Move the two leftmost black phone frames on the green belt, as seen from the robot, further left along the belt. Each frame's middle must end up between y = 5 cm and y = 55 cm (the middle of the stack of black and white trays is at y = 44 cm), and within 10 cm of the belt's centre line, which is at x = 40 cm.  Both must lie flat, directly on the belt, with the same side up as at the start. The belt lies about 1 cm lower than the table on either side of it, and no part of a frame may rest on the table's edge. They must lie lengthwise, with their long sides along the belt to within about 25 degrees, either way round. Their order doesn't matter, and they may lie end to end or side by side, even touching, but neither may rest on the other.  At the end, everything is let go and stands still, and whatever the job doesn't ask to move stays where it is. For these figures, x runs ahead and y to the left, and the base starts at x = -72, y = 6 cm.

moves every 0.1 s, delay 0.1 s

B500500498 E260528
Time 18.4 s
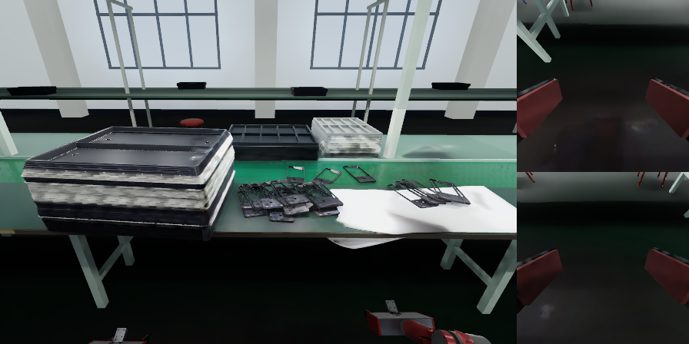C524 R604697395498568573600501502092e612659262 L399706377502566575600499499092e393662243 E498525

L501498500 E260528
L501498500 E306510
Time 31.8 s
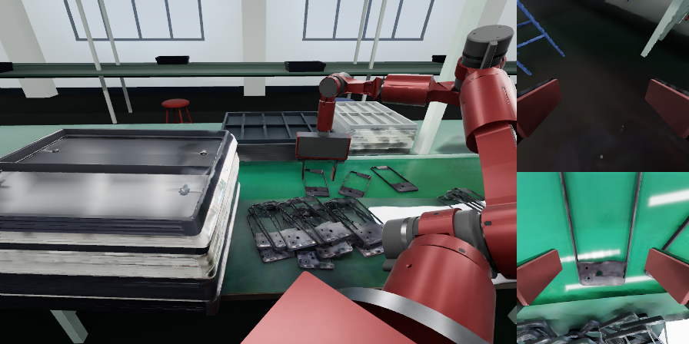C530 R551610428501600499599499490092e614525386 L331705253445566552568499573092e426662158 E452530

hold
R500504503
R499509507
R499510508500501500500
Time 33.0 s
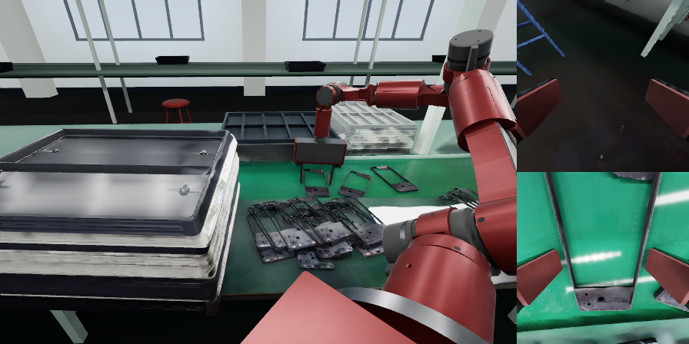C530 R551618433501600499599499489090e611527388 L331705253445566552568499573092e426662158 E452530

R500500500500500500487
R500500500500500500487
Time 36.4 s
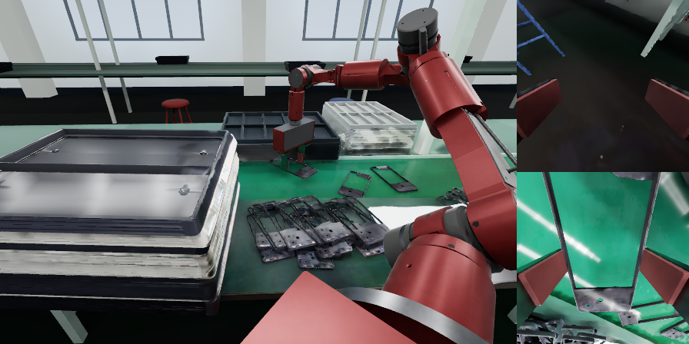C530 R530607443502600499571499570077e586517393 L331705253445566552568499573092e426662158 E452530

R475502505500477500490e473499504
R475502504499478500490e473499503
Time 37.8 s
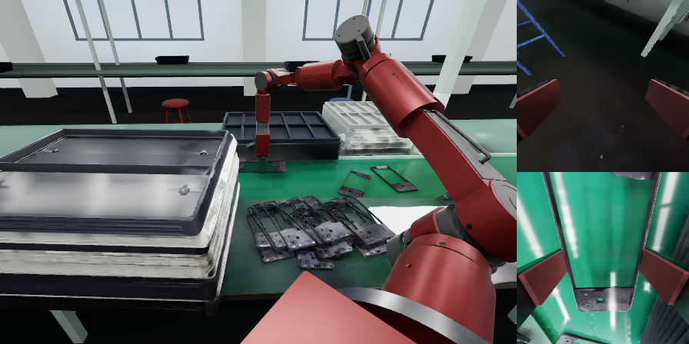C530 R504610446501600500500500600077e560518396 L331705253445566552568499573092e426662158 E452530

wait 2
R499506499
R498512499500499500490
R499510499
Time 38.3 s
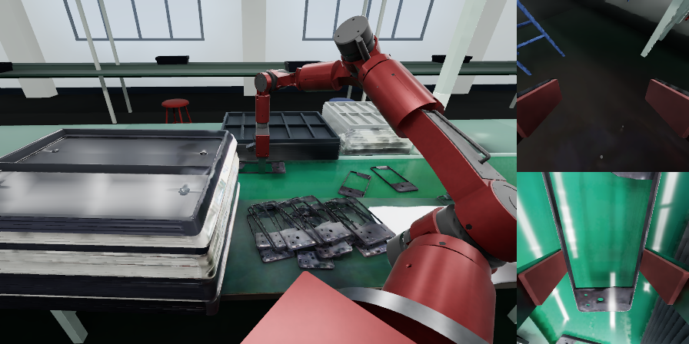C530 R504611446500600500500500600077e560518396 L331705253445565552568499573092e426662158 E452530

R499509500
R500511500
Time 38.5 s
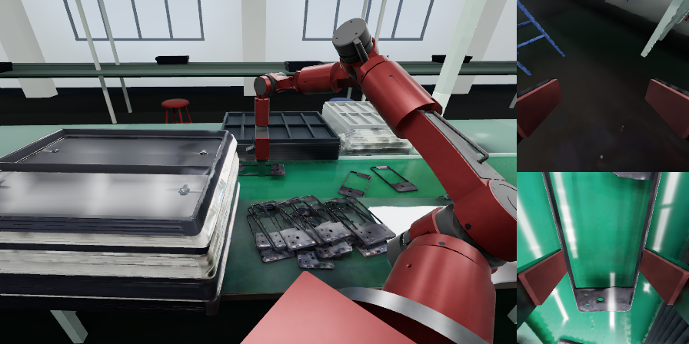C530 R504613446501600500499500600077e560519396 L331705253445565552568499573092e426662158 E452530

R500511500
R500507500
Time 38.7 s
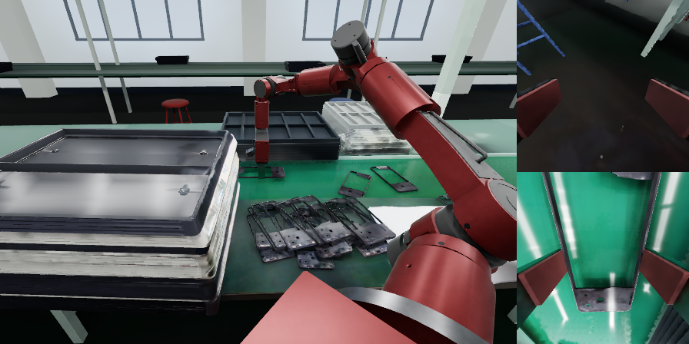C530 R504616446501600500499500600077e560520397 L331705253445565552568499573092e426662158 E452530

R500505500
R500505500
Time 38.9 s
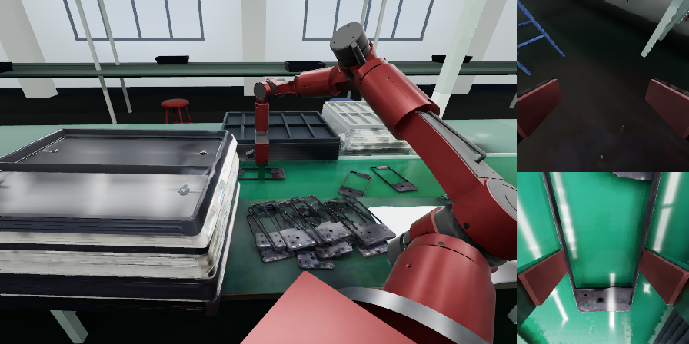C530 R504617446501600500499500600077e559521397 L331705253445565552568499573092e426662158 E452530

R500503500500500499516
R500500500500500500516
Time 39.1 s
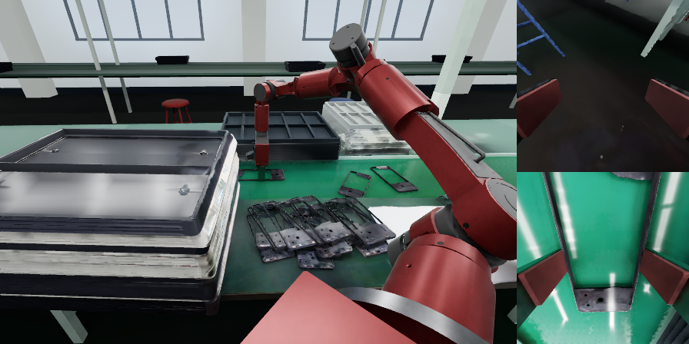C530 R504618446501600500499500600082e559521397 L331705253445565552568499573092e426662158 E452530

R501500500500500500505
hold
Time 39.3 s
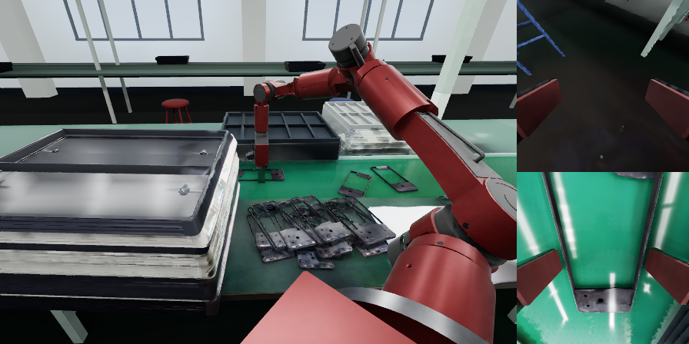C530 R504618446501600500499500600092e559521397 L331705253445565552568499573092e426662158 E452530

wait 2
R500494499
R500488500
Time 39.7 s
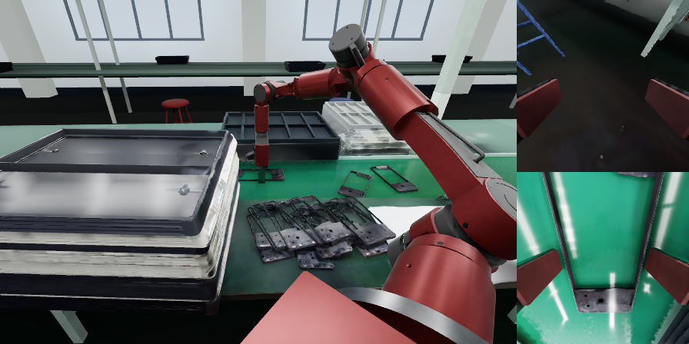C530 R504618446501600500499500600092e559521397 L331705253445565552568499573092e426662158 E452530

R500486500
R499486500
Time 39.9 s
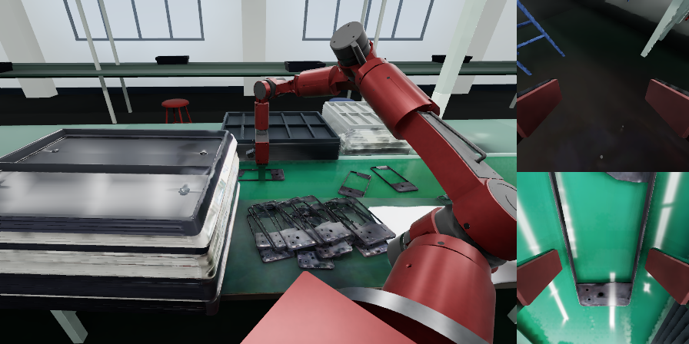C530 R504615446501600500499500600092e559520397 L331705253445565552568499573092e426662158 E452530

R499486500
R500490500
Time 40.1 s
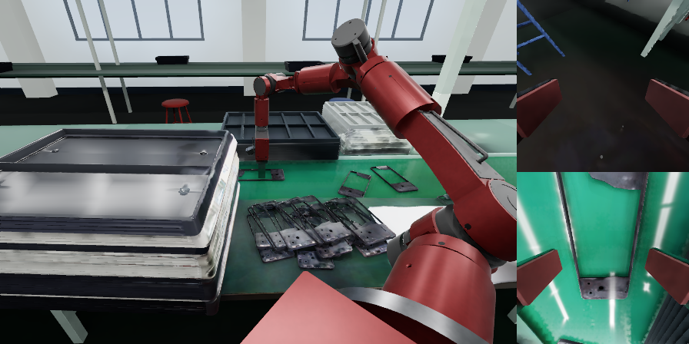C530 R504612446501600500499500600092e559519396 L331705253445565552568499573092e426662158 E452530

R500496500
hold
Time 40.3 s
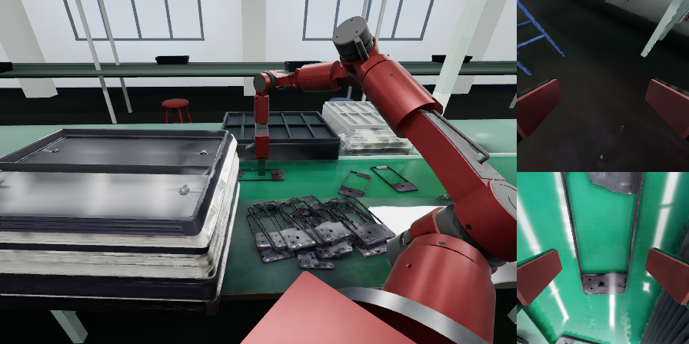C530 R504611446501600500499500600092e560518396 L331705253445565552568499573092e426662158 E452530

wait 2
R501499501e501499500
R506497501500503500500e505499500
R513494501500507499500e511497499
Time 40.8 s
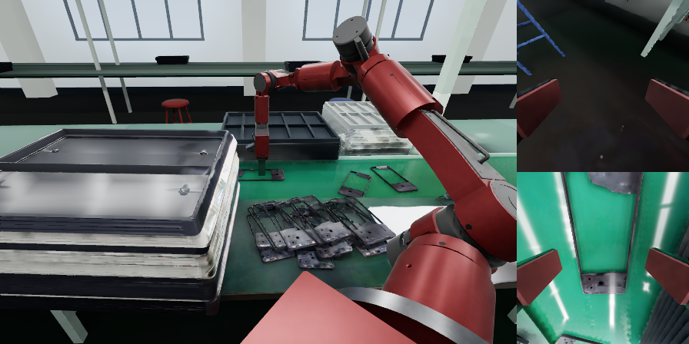C530 R504610446501600500500500600092e560518396 L331705253445565552568499573092e426662158 E452530

R519492502500510499500e515496499
R524490502501512499500e521495498
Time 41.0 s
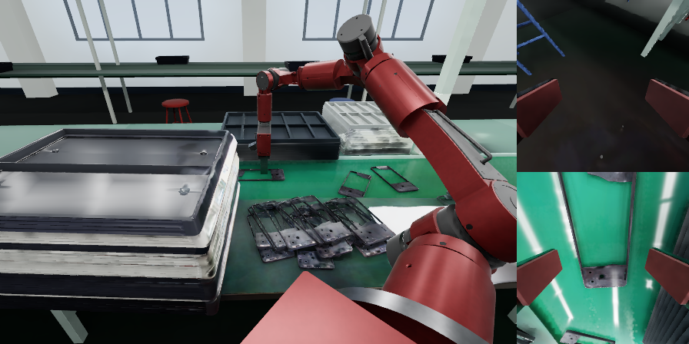C530 R507609446502600500506500600092e562517395 L331705253445565552568499573092e426662158 E452530

R529488502501514499500e525495497
R533488502500517499500e529495496
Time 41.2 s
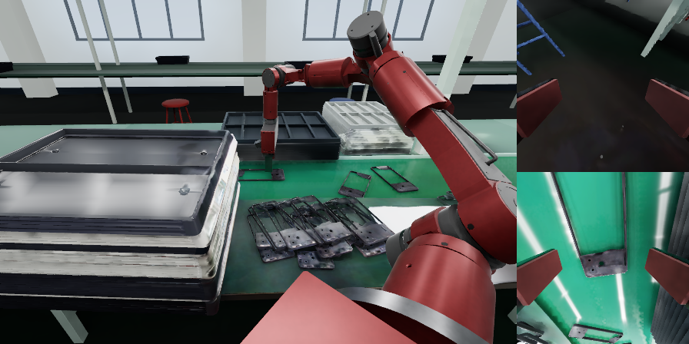C530 R513607447503600500517499599092e567516395 L331705253445565552568499573092e426662158 E452530

R537488500500519499500e532496495
R540487499501521499500e537497494
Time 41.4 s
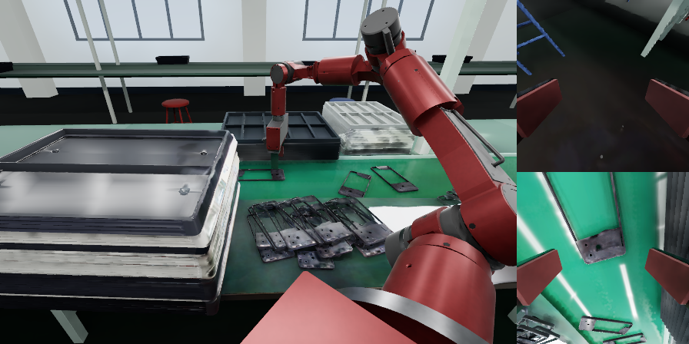C530 R520604447504600500530499595092e573515394 L331705253445565552568499573092e426662158 E452530

R542488498501523499500e539499493
R544490496501523499500e541501492
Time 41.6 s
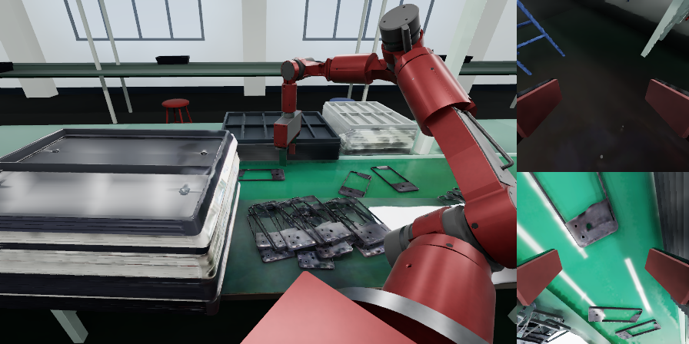C530 R530601447505600500546498589092e581515393 L331705253445565552568499573092e426662158 E452530

R544491494501524500500e542503490
R544493493501525500500e542506490
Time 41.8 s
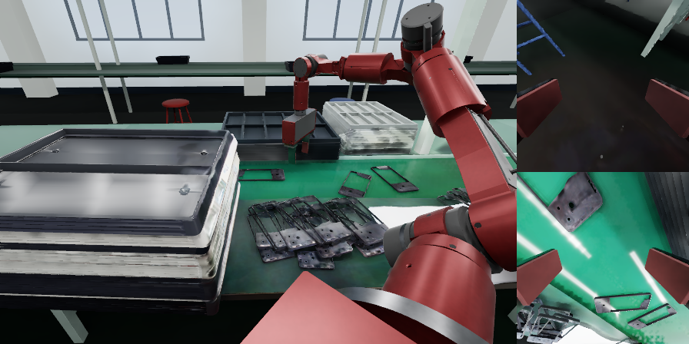C530 R539599446505600500562497578092e590515391 L331705253445566552568499573092e426662158 E452530

R542494491501526500500e542510489
R542498490501526500500e542513489
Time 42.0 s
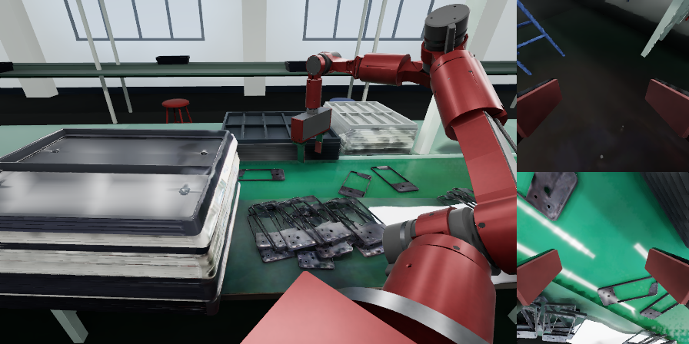C530 R549598444506600499576496564092e599517389 L331705253445565552568499573092e426662158 E452530

R540500489501526501500e540516488
R536502488501526501500e538519488
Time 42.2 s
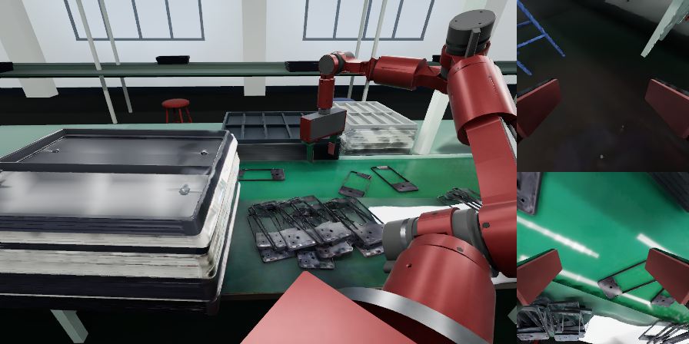C530 R558598441506600499588496548092e608520387 L331705253445566552568499573092e426662158 E452530

R533505487501525501500e535522489
R531507487501525501500e533524489
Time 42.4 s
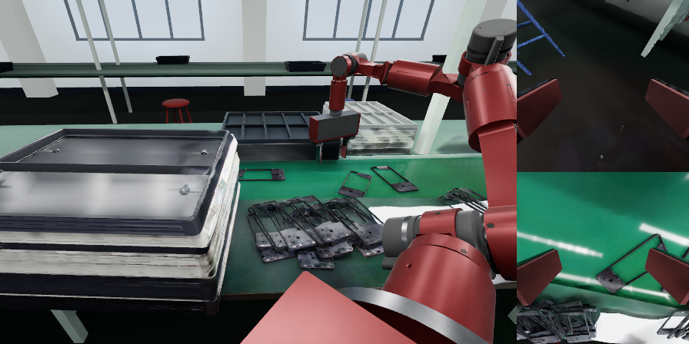C530 R565598438505600499596496529092e616524384 L331705253445566552568499573092e426662158 E452530

R526508488500524501500e529526490
R523509488500523501500e526527491
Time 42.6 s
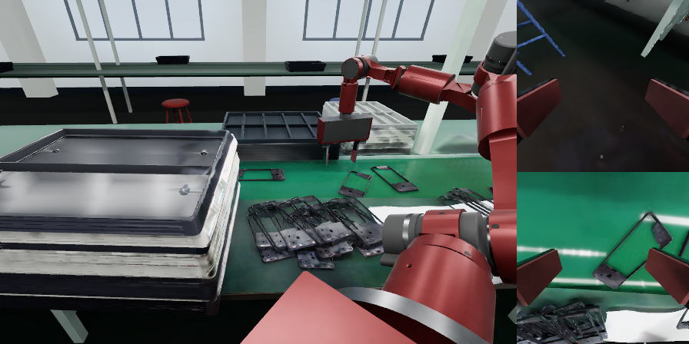C530 R572600436504600498599496509092e623529382 L331705253445566552568499573092e426662158 E452530

R520510488501522501500e524527490
R516511489501520501500e521527491
